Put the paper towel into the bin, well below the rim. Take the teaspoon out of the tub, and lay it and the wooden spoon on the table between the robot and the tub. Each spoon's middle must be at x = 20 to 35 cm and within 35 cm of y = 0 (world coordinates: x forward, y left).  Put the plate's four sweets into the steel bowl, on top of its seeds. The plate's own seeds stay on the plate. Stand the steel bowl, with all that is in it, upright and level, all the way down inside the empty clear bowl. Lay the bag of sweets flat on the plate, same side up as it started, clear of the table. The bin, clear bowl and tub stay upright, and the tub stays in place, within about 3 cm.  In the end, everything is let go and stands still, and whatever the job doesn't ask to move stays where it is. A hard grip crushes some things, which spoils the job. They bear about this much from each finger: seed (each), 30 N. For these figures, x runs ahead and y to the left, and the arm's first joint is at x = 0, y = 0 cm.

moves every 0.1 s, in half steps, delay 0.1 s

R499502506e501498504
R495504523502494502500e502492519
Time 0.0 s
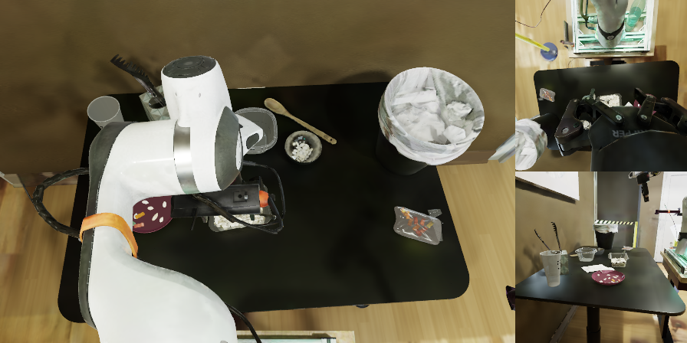C563 R486679311509596474400510500089e483600209

R491510551503488505500e504484544
R483518584505482507500e508474574
R474526615504474509500e511466607
R468538644504468511500e512464640
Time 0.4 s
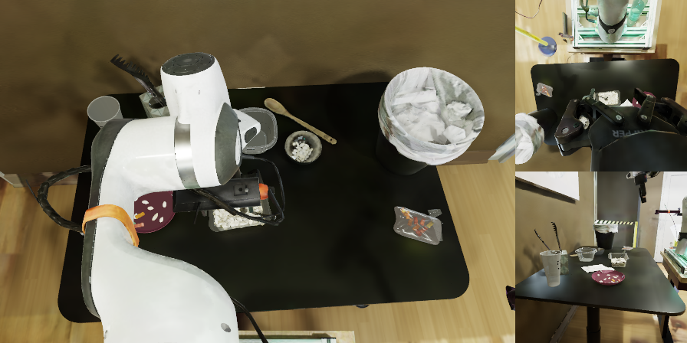C563 R485681317509597478400508495089e483598214

R460552669503464513500e509466670
R454572686503460515500e506476694
R449592700503458515500e502490712
R444612705505456515500e497508723
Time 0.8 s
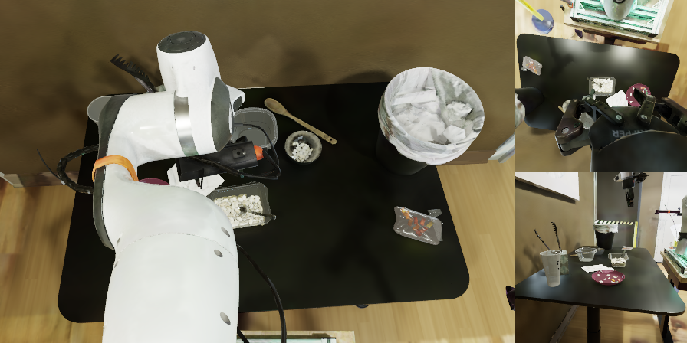C563 R479689339508598484403504478089e484594233

R437632705505456515500e492528726
R434648701505456513500e485550724
R435662690505456513500e478568716
R436672676508458512500e473586703
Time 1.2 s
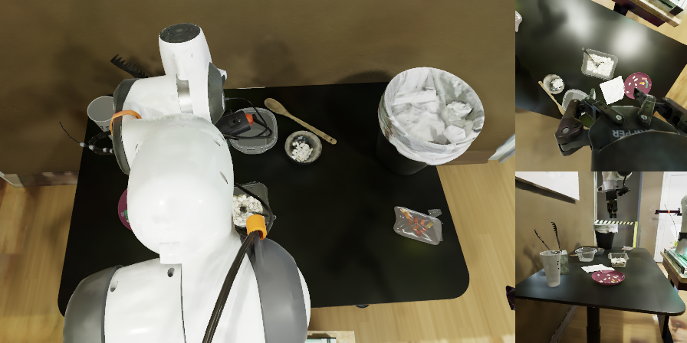C563 R470708367504599490410500457089e483597262

R438676658508460510500e469598686
R440674638508462508500e466606662
R445666619509464506500e466608640
R453650600507468506500e467604618
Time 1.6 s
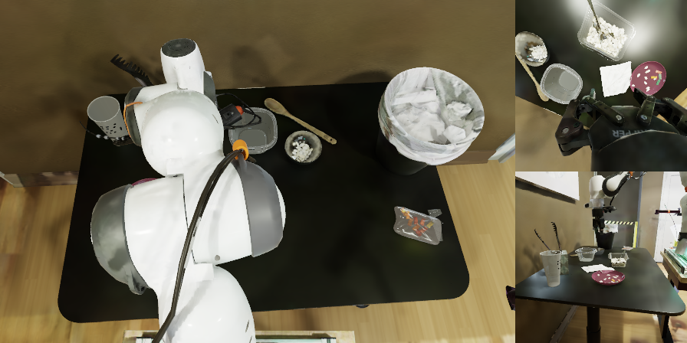C563 R461734387502600496420499440089e479609288

R461628581507474504500e471594594
R471600565505478503500e476578570
R481566547505484503500e482556545
R490532535504490501500e488532526
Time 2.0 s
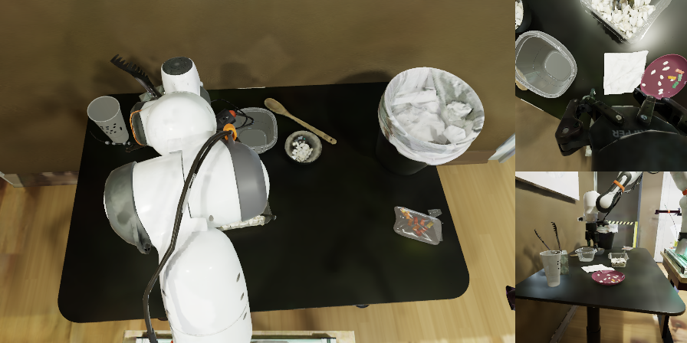C563 R455754397501600499428500430089e476621301

R495510523
R498498516
R499496512
R500498508
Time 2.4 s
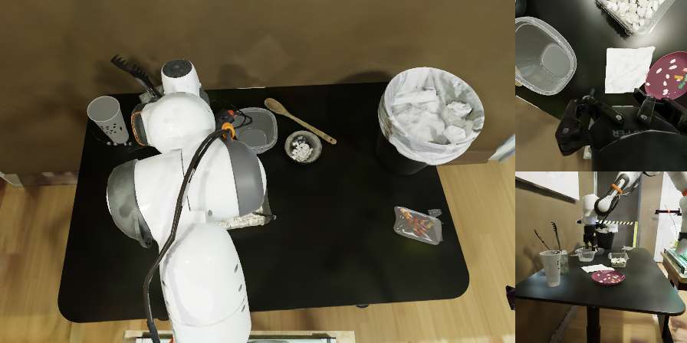C563 R454757399500600500430500429089e475624304

R501500506
R501500504
hold
hold
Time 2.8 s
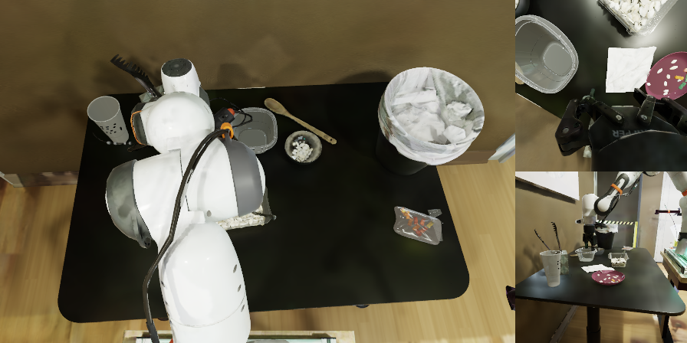C563 R455756400501600500431501428089e474624304

hold
hold
hold
hold
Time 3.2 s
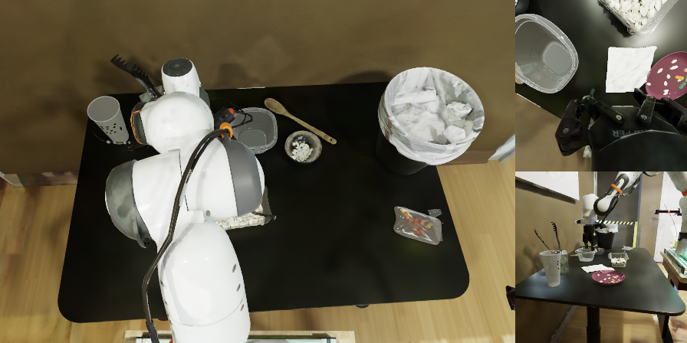C563 R455757400500600500431500428089e474625304

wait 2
R504528493500500500462
R505558485500498500462
R506570483500498500464
R508586481500498500475
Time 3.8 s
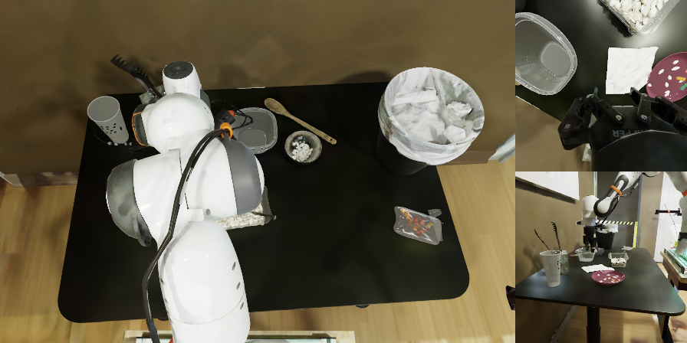C563 R455762399501600499431500427066e474627306

R509590479502498500485
R508578483502498500495
R505570485
R504560491
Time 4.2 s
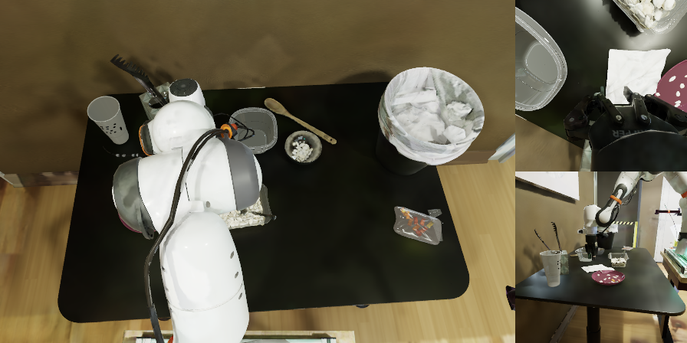C563 R456773397501600499432500427050e473632309

R501550494
R500542498
R500534500
R499526504
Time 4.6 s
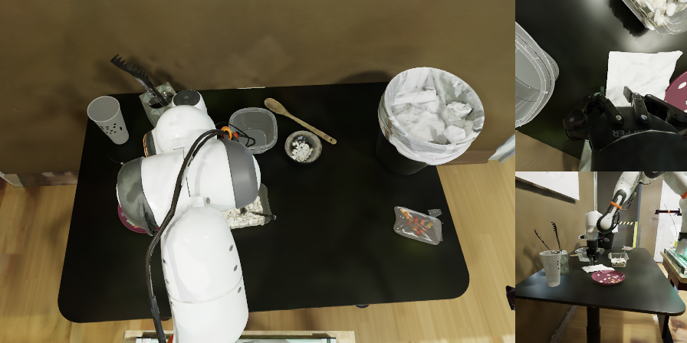C563 R456781395501600499432500427050e473636312

R499516504
R499514504
R499514504
R499514504
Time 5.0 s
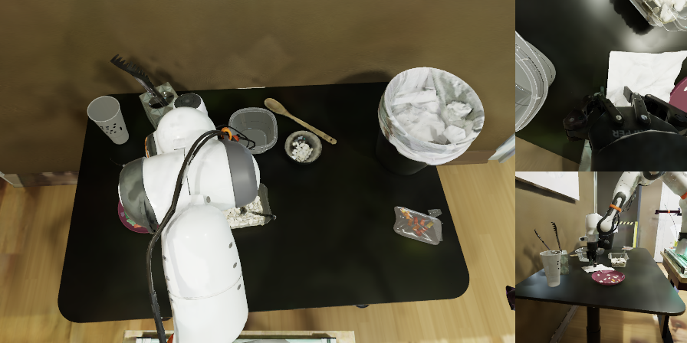C563 R456784395501600499432500427050e473639313

R499516504
R499518504
R499514504
R499514504
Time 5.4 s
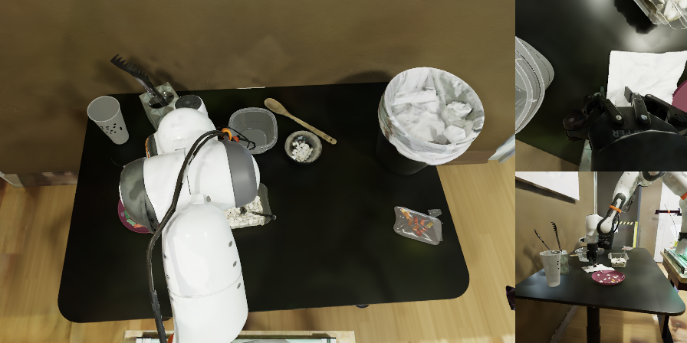C563 R456786395501600499432500427050e473640313

R499514504
R499514504
R499514504
R499514504
R499512504
R499512504
R500512502
R500512502
R500512502
R500512502
R500512502
R500508502502500500460
R500502502502500500460
R500504502502500500460
R504504499500500500463
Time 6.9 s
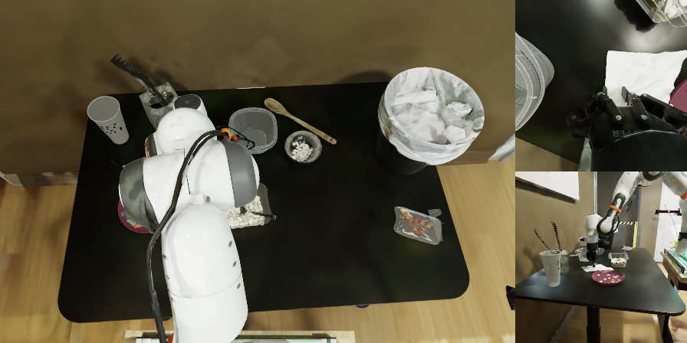C563 R456785396500600500432500427033e473639313

R505506495500500500473
R502508490498500502482
R498506489498500502491
R498506489498500502491
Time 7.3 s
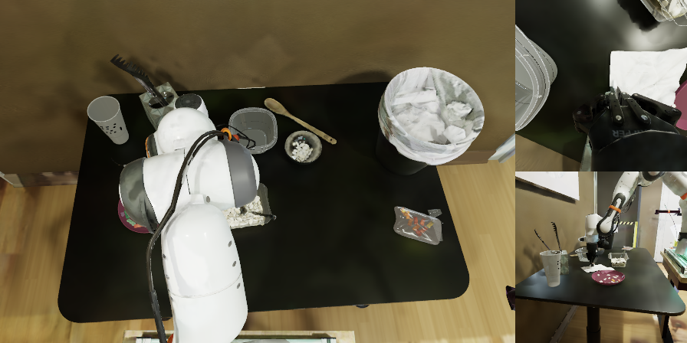C563 R457785397501600501432501427009e473639313

R498506489498500502491
R498506489
R501494486
R504482484
R509448479
R514412476
R514366474
R514324472
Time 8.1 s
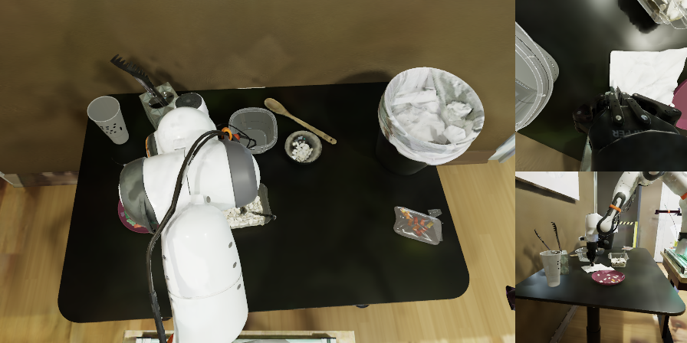C563 R457782397501600501432501427009e473637312

R509348471
R515340469
R522340466
R536330469
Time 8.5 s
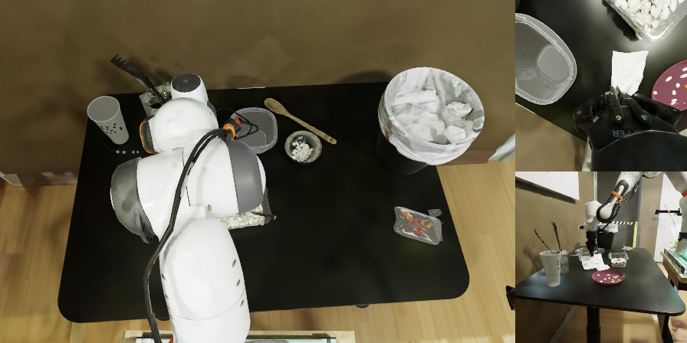C563 R459763398501600501432502427009e475626305

R531366470
R537360471
R545356473
R555342475
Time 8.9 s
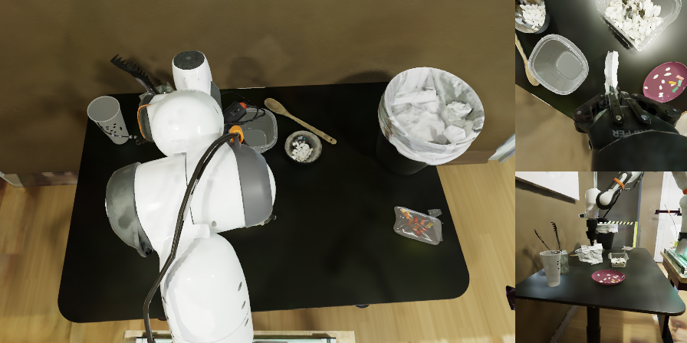C563 R464744398501600501432501427009e478616297

R562328479
R546366479
R547364482
R549362484
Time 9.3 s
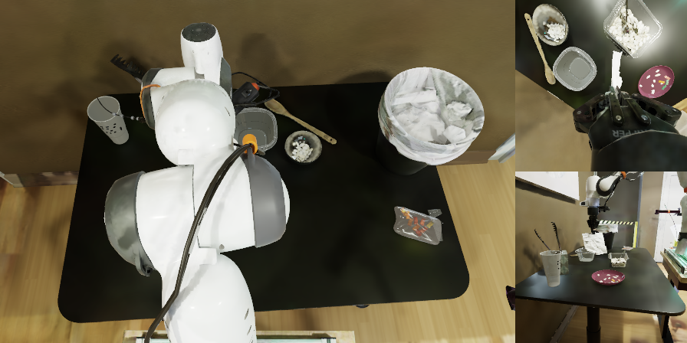C563 R471726398500600501432501427009e481610290

R556346488
R563332492
R548368488
R548368488
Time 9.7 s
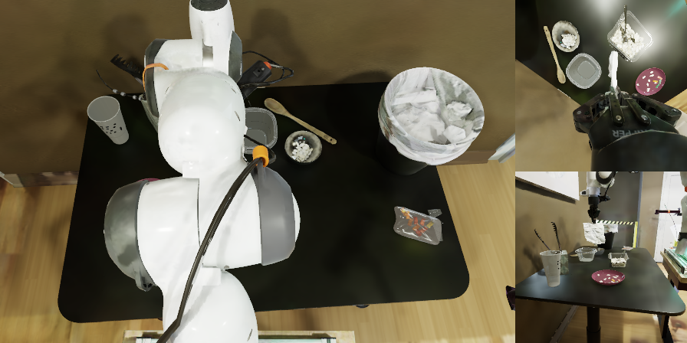C563 R479708399500600501432501426009e484606285

R530410484
R520438486
R510462484
R506474483
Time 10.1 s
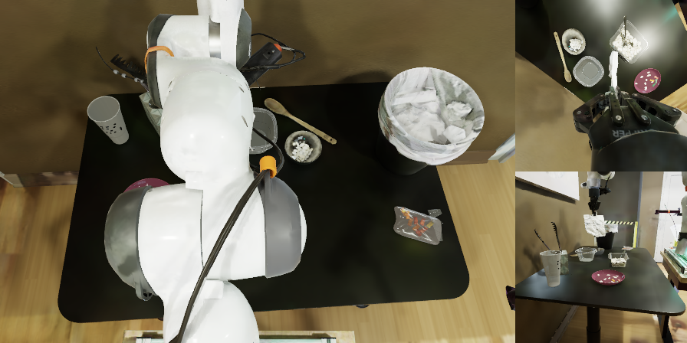C563 R483698399500600501432501426009e485604282

R506476483
R506476483
R505476485
R505478489
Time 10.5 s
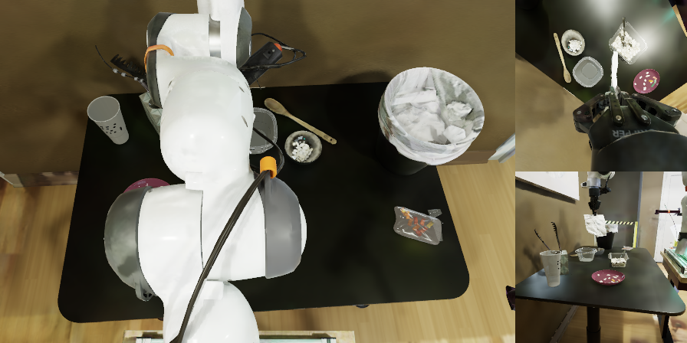C563 R483697398500600500432500426009e485604281

R504486493
R503494497
hold
R500508498
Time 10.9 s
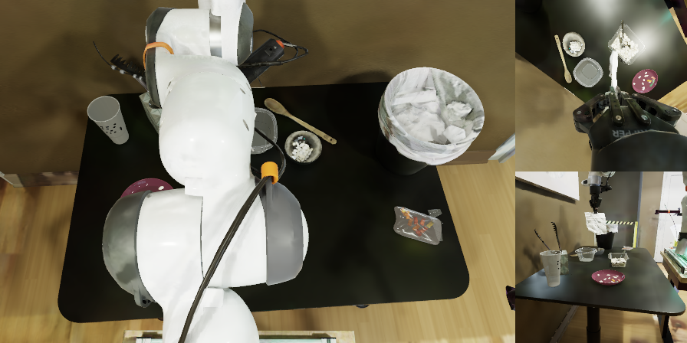C563 R484693397500600500432500427009e485603280

R500508500
R500508500
R500506502
R500504502
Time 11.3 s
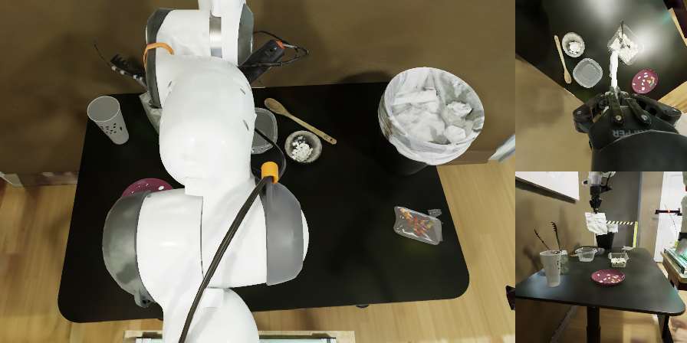C563 R484694397500600499432500427009e485603280

R499502504
R499502504
R499500504
R499500504
R517496516504500499492e503502505
R566484545510502500491e517510516
R643464583519502498492e536520533
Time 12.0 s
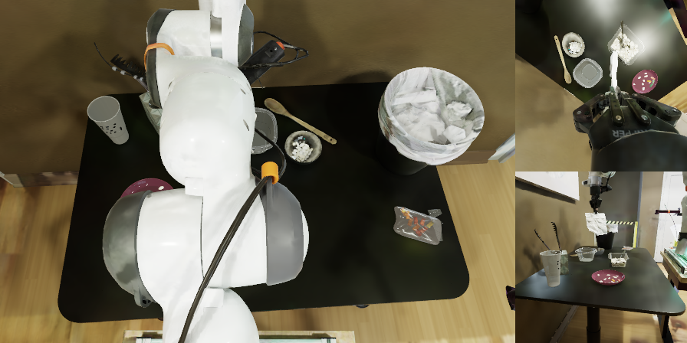C563 R485694397500600500432500427009e486603280

R738440617528500494491e562534551
R699452598524498495491e553532549
R756442601527498490491e571544557
R809430594530498484491e591558561
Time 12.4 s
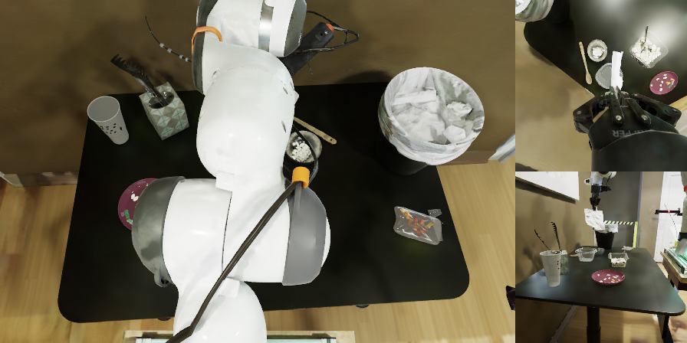C563 R515686409502599513430511429009e493606283

R739446576523498487491e572550553
R798434553525498479491e593560550
R698458540518496486491e565548539
R758440519521496478491e587558534
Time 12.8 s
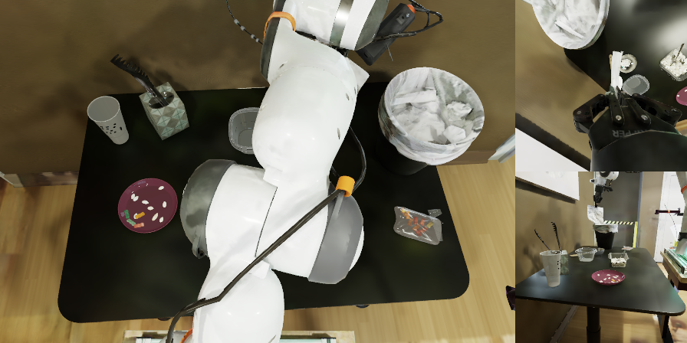C563 R562675415512596527430527434009e506611287

R802428490523498472492e603566525
R740442490517498477492e583556521
R748442465514500474492e589560514
R711450463512498476492e579558512
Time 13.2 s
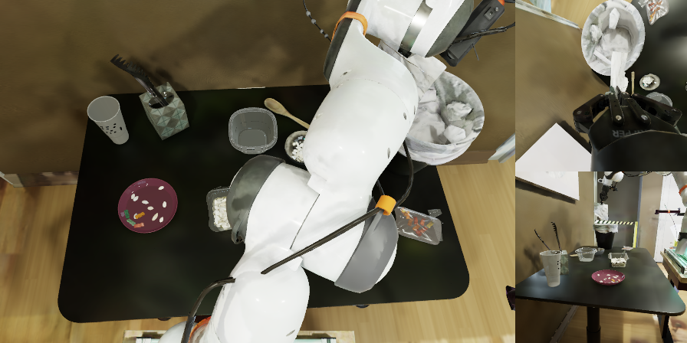C563 R598667410523591534433540437009e516616288

R663458475509498477492e563552510
R600476492505496485492e542540512
R544490512504494493492
R511498525503494497492
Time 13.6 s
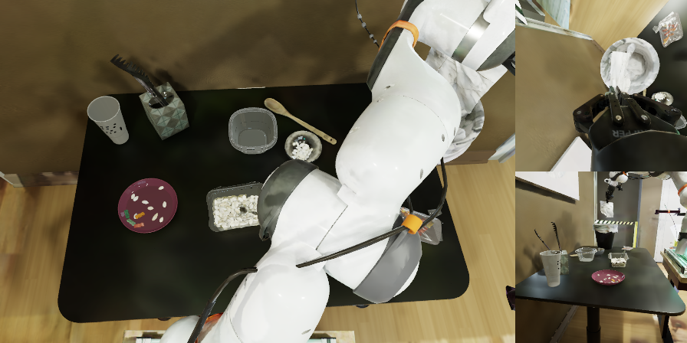C563 R622661403531587537436548440009e524621288

R498500526502494498492
R499500522
R502500517
R503502513
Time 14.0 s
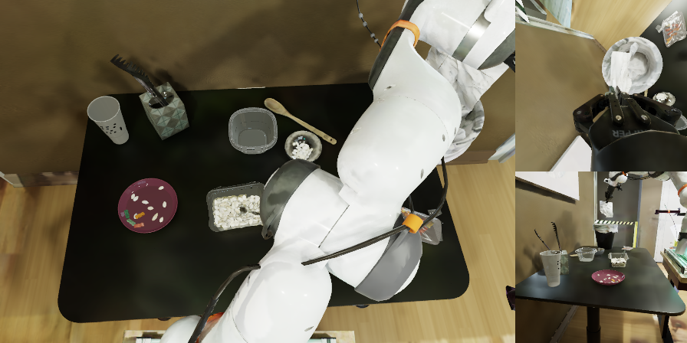C563 R622660405532587538437549440009e525622289

R503502507
R502502502
hold
hold
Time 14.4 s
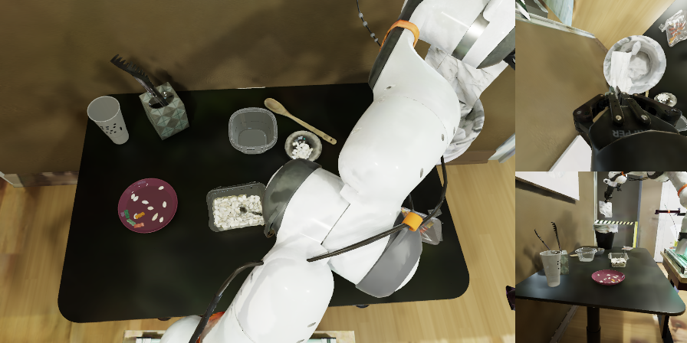C563 R623661406532586539438550439009e526623290

R499498496
R497500495
R497500495
R497502497
R497502497
R497500497
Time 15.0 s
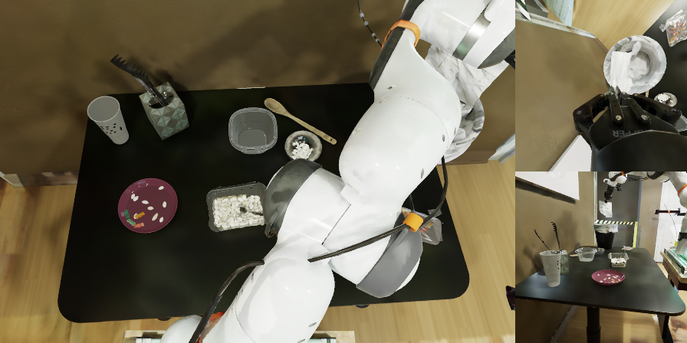C563 R623661406532586539438550439009e526624290

hold
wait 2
R505540505498500502492e503508505
R515648514493500505492e518538522
R522784519488500510492e536576541
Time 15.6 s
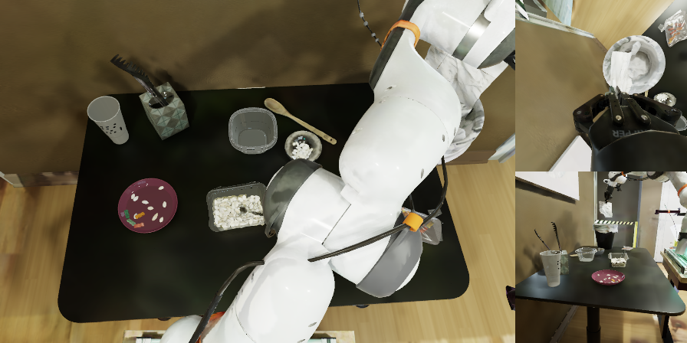C563 R623663406531587538438549439009e527625290

R522756519490500506492e533572536
R520820513490500506492e541596544
R513714507e526568528
R499728494493500503492e525570526
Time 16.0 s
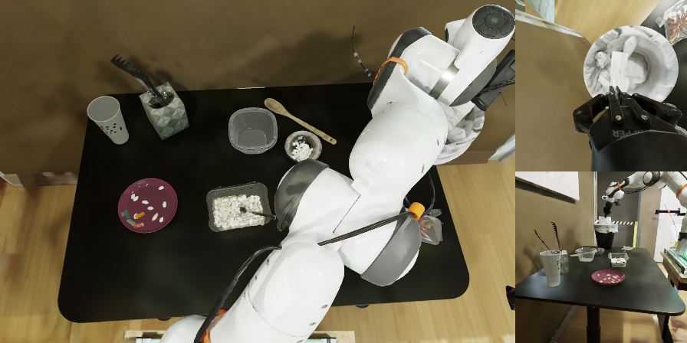C563 R625705407525592531435540435009e531635295

R492686488e518556518
R494624490e510534510
R499562496
R500514500
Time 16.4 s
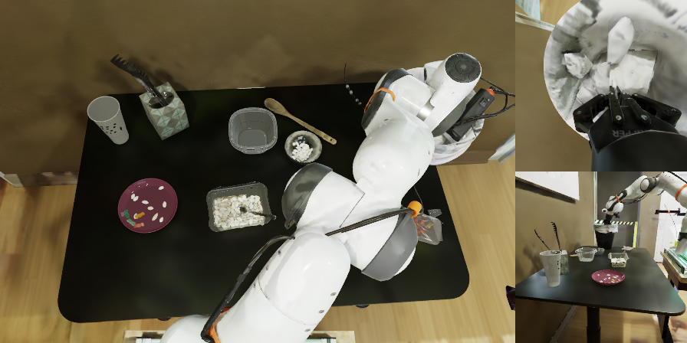C563 R624733406522593528434536434009e535645299

R502490500
R502488500
R500490500
R498494498
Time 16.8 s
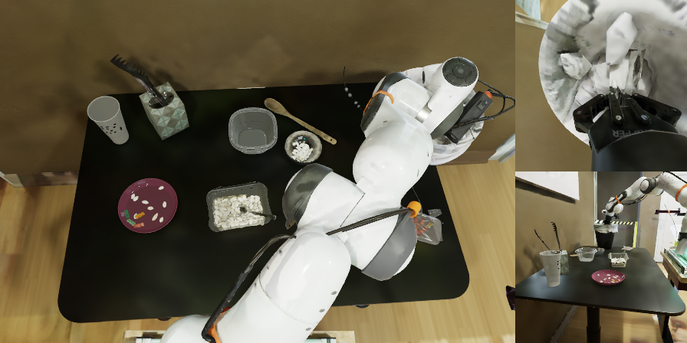C563 R624734406523593529434537435009e535645299

R497498495
R495502493
R497502493
R497502495
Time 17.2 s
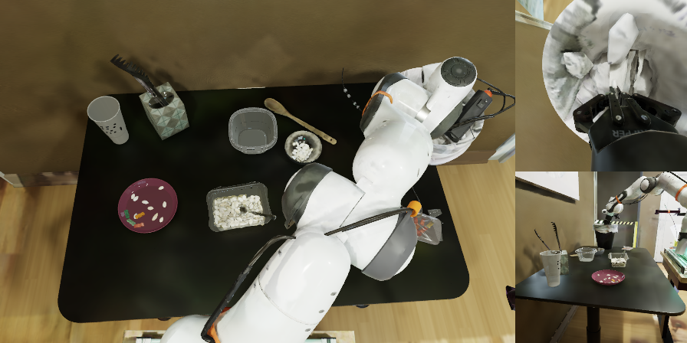C563 R624733406524592530435538434009e534645299

hold
hold
hold
hold
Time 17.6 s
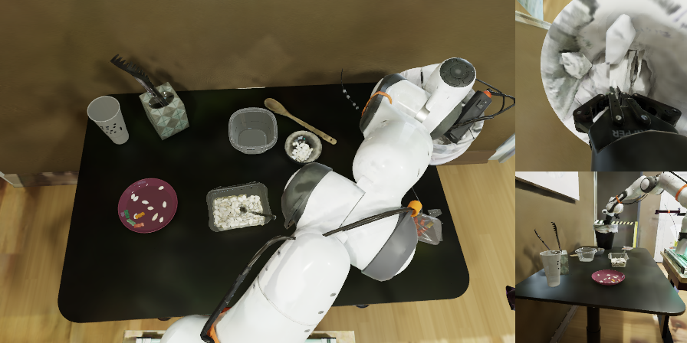C563 R623733405524592529435538434009e534644298

hold
R502500500500502502526
R502500500500502502526
R502500500500502502526
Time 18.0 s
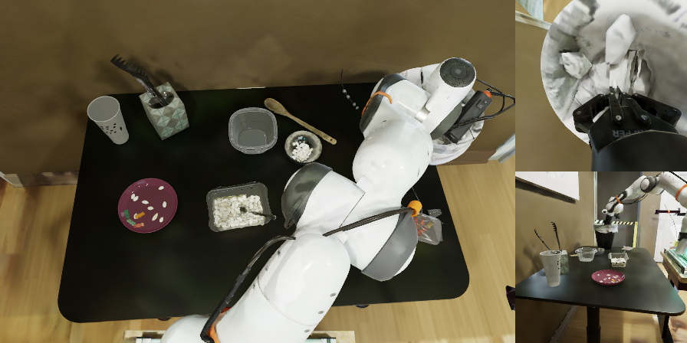C563 R623733405524592529435538434014e534644298

R502500500500502502516
R502500500500502502507
hold
R498460500
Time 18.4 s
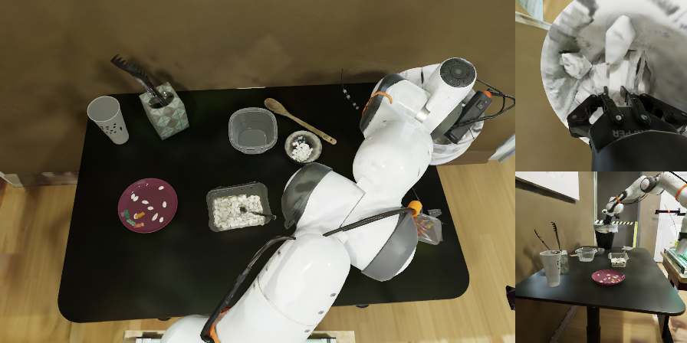C563 R624733405524592529435538434035e534643298

R495422497
R485382486
R470358477
R451354462
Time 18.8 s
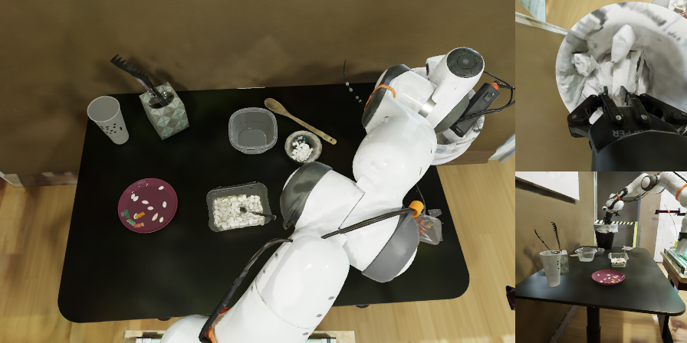C563 R624720406525592530435539435035e532637296

R432364448
R418376436
R409382430
R427424441
